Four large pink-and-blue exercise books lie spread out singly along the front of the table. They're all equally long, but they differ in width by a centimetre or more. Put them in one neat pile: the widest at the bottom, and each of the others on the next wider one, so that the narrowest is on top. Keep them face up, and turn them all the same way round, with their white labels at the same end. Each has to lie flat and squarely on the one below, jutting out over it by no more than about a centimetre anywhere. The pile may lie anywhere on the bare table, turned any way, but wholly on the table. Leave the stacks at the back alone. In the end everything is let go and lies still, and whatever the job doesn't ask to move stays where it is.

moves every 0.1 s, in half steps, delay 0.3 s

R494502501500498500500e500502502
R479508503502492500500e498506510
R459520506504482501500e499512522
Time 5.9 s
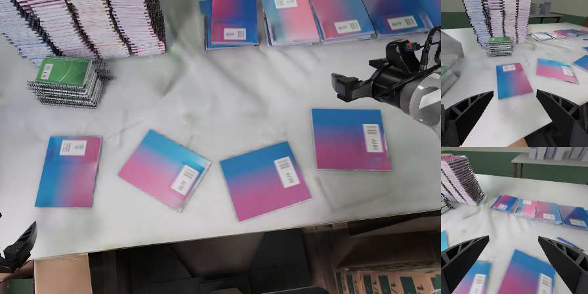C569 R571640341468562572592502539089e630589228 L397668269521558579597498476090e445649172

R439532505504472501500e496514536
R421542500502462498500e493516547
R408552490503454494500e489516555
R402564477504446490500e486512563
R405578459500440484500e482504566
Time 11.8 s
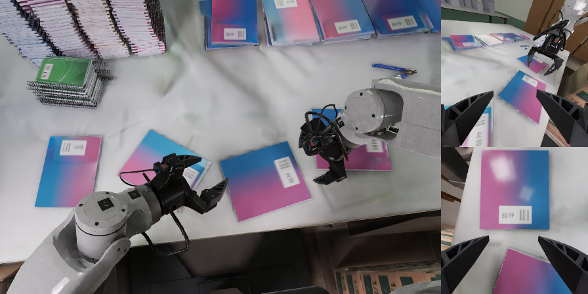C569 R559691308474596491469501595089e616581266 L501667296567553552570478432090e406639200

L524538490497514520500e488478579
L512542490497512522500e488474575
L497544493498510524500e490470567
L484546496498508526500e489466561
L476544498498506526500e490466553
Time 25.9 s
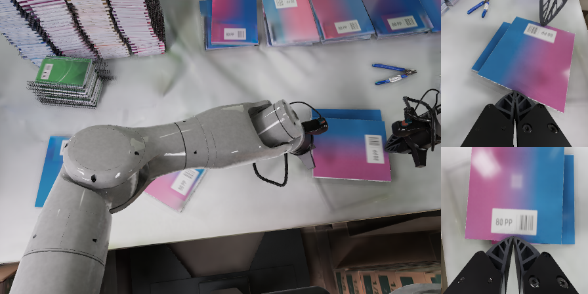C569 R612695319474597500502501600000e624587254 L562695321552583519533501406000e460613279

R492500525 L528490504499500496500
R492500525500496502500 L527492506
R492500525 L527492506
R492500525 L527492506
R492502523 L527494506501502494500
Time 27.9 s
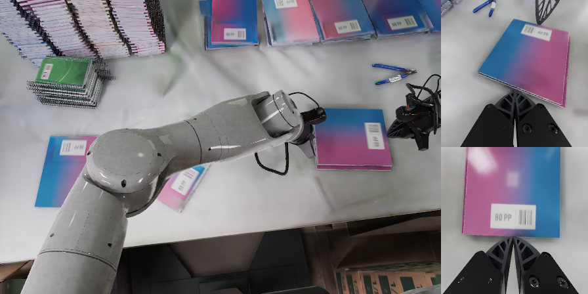C569 R618699331472596499499500600000e614592269 L563699329553582520535500406000e466614278

R510494500 L494492497
R506490499 L494490499
R502484500 L500482500
R502482498 L502478500
R501482496 L504474501
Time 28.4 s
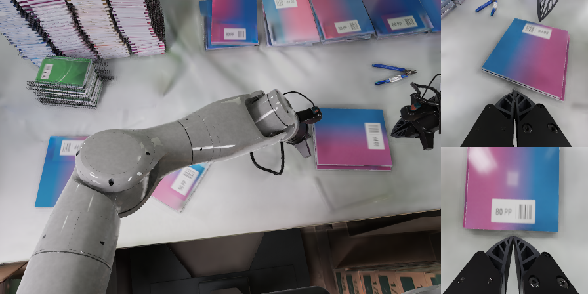C569 R620698331472596499499500600000e614592269 L561698329553582520535500406000e463614278

R501482496 L502476500
R499482496 L502476500
R501482496 L502476500
R501490496 L502484500
R501498496 L502492500
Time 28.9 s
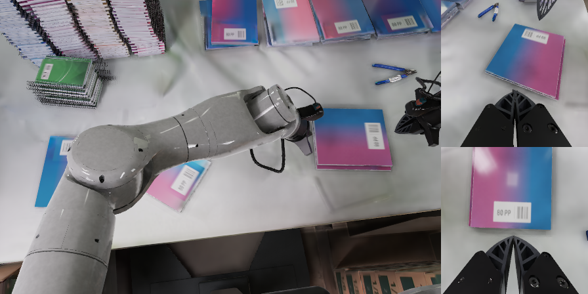C569 R621693331472596500499500600000e615590267 L561694329553582520535500406000e461613279

R499502496 L502496500
R501502496 L502496500
R501502496 L502496500
R501502496 L502498498
hold
hold
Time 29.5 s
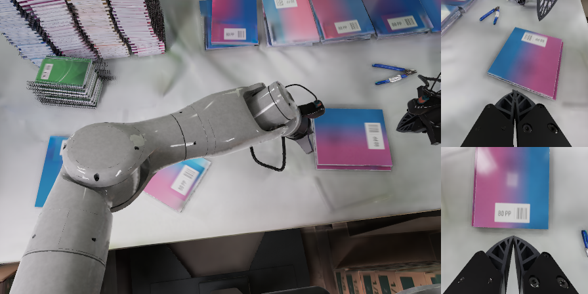C569 R621691331472596500499500600000e616588266 L561691330553582520535500406000e459612279

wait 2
L491502509e496498501
L461504528502500498500e475494502
L418508556507502495500e447490504
L369512577509502495500e419484502
L328512580509504495500e400478495
L292508573510508498500e385472486
L261506552508512501500e375468472
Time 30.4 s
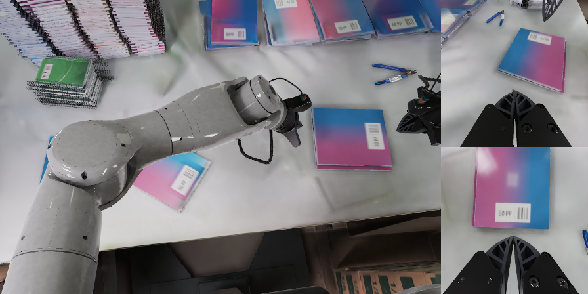C569 R621692331472596499499500600000e616588266 L552691336557579521533501406000e452610279

L242504521505516505500e373464460
L233504487503518507500e376464448
L236502455499520508500e384464437
L250502427494520511500e399466432
L279502411492518511500e415470432
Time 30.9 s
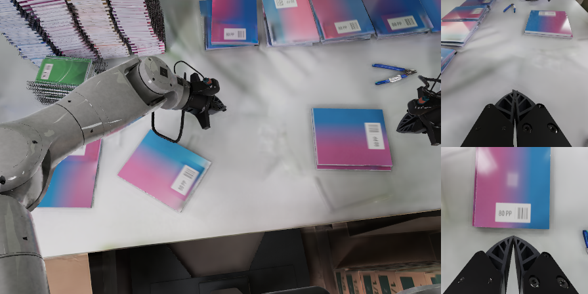C569 R621692331472596499499500600000e616589266 L499692346562576518520507402000e425603273

L316502409491514509500e433476437
L365502420491512507500e451484450
L417500451495506505500e473490467
L465500480e488494486
L491500495
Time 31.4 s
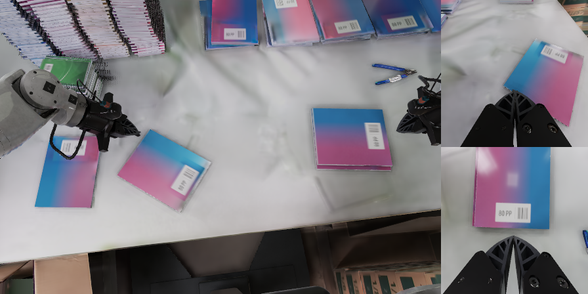C569 R621692331472596499499500600000e616589266 L446692326559581502502502400000e403597259

hold
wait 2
R485498506500498500500e497496504
R446496520503496507500e492490511
R393492538508494513500e482480522
R347488545509494518500e473470528
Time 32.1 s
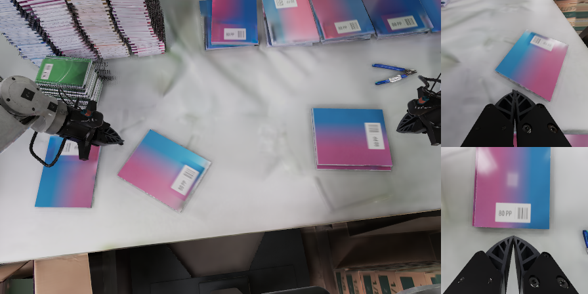C569 R620692331472596499499501600000e616588267 L439692322558582500500500400000e400595255

R319482535507496519500e466458533
R305478516505498519500e458448534
R311478491502500514500e452440533
R331482466496504510500e449434530
R365486445493508503500e446430524
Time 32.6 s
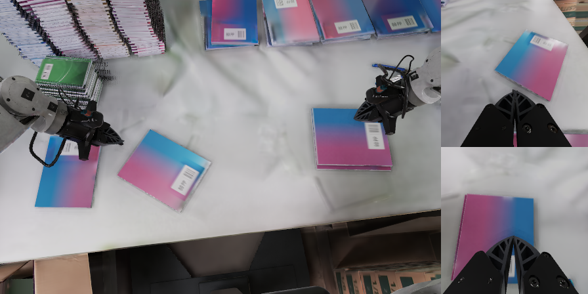C569 R588689339459591505499494600000e610582272 L439692322557582500500500400000e400595255

R404492428491512495500e445426516
R442496418490516486500e444426508
R476500417491518482500e447430500
R504500422491518478500e454438495
R521500430493518479500e461448492
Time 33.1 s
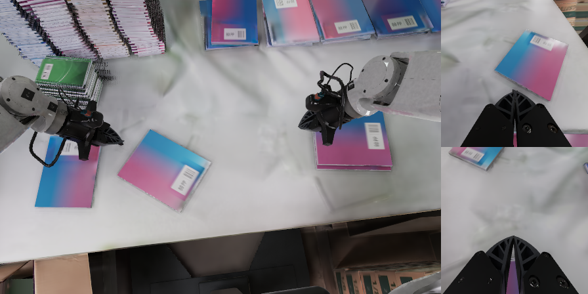C569 R553686329456590506509497600000e598565278 L439692322557582500500500400000e400595255

R522498447495514483500e469460491
R519498467496508489500e481476495
R508498489e492490497
hold
R501498504
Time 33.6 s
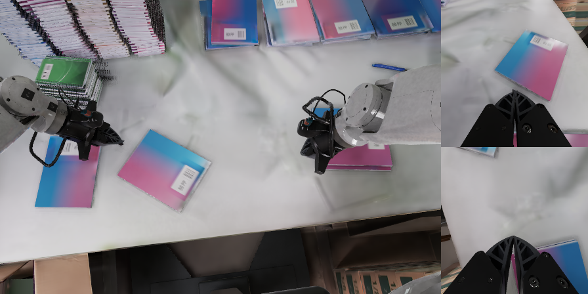C569 R555686312472596506524501597000e588553277 L439692322557582500500500400000e400595255

R499498504
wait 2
R491500507502500500500e495500503
R463504518506504501500e486506512
R423510526510508502500e472514524
R387514527512512504500e458524534
R358518512511514506500e449532539
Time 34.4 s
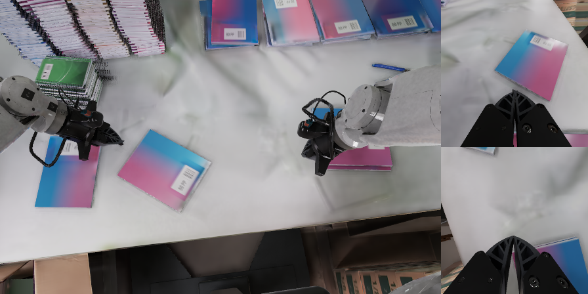C569 R554686312473596507526500597000e586553277 L439692322557582500500500400000e400595255

R344520490507514507500e443540542
R338520463499514506500e439548541
R344520437495514503500e438552537
R355516417492510501500e438554533
R375510404488508498500e443552526
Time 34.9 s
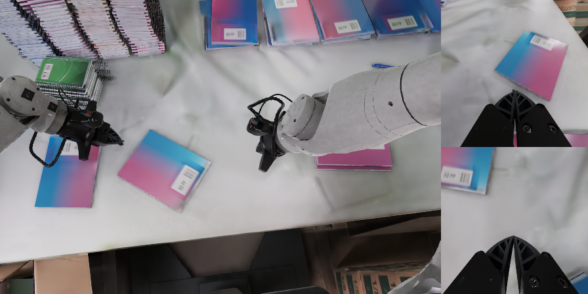C569 R524690316472594520540492591000e576560285 L439692322557582500500500400000e400595255

R399502405486506500500e453546519
R425498420488502500500e466536513
R455498449492500499500e479522507
R479498477e490510502
R495500493
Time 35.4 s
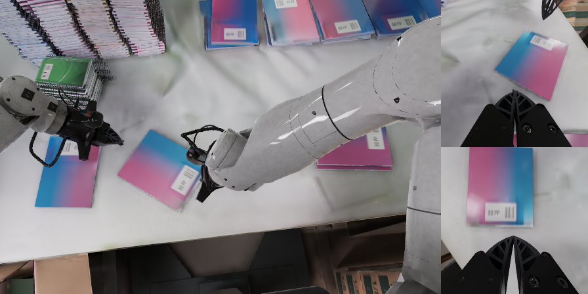C569 R495692297476596515549499587000e563571292 L439692322557582500500500400000e400595255

hold
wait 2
R498508502 L504508499
R495516503 L509514497
R495520505 L511520496
R495522505 L511522496
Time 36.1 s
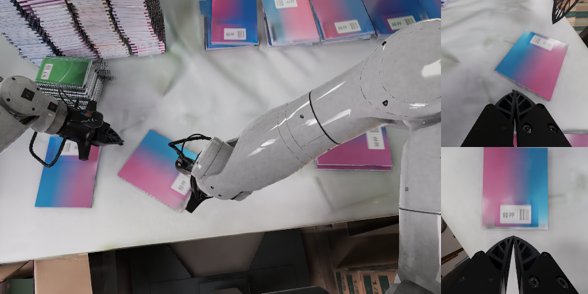C569 R491692292476596513549501587000e560574293 L439692322557582500500500400000e400595255

R495522505 L511524496
R495522505 L507524495
R497520506 L505524495
R497522504 L505524497
R497518504 L505520497
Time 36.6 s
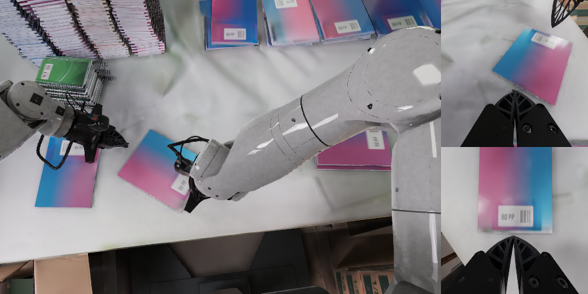C569 R489697293476596513549501587000e558577294 L441697322557582500500501400000e401597256

R498514502 L503516496
R495508503 L505508497
R493504505 L507504495
R493502507 L509504493
R491502505 L507504495
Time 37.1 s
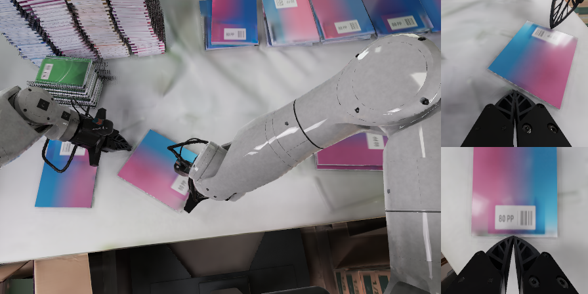C569 R489701294476596513549501587000e556580294 L442701321557582500500500400000e403599257

R491500503 L507502495
R491500503 L507502495
R491498505 L507500495
R491496505 L507500493
R489492506 L507498493
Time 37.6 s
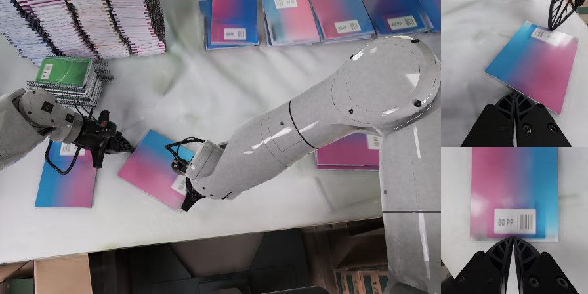C569 R487702295476596513549501587000e555581294 L444702320557582500500500400000e402599257

R489488506 L509496493
R486484510 L511492494
R486480510 L513488492
R486476510 L513484492
R487474508 L513480494
